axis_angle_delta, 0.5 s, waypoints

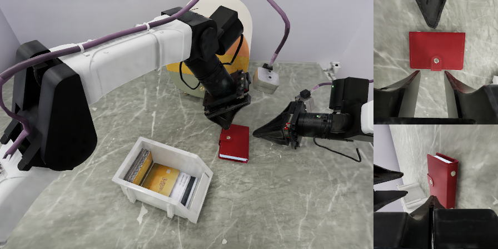R 364 -209 54, 48 76 -44, -11 -45 -89, 0. L 371 -128 91, -9 -62 -78, -98 17 -3, 34. Camera -14 -20 501, 66 -1 -75, 1 -100 3

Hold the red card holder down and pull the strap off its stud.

right position: -0.1 0.1 -0.2; rotation: -0.82 -0.27 -0.51 0.5
left position: -0.4 0.1 -1.7; rotation: 0.05 0.92 -0.39 2.8; gripper: 3.4
